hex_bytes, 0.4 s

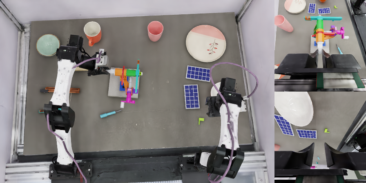R 326 1320 271, 8 99 6, 6 5 -100, 37. L -139 1257 433, 86 51 -7, -7 -2 -100, 13. Camera 1441, 0 97 26, 100 0 0

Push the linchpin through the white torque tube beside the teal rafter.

88B8A798B8017CC959903800800800800800800FFF
